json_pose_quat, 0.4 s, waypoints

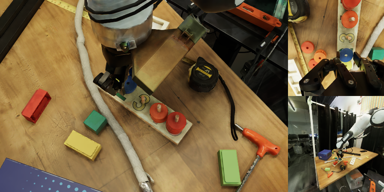R 574 -11 51, -1 0 -100, 100 6 -1, 35. Camera 763 201 546, -34 -30 -89, -66 75 0
{"arm": {"position": [0.574, -0.011, 0.051], "rotation": [0.002, -0.685, -0.729, 0.002], "gripper": 0.035}}

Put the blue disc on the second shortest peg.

{"arm": {"position": [0.572, -0.010, 0.052], "rotation": [0.003, -0.685, -0.729, 0.001], "gripper": 0.025}}
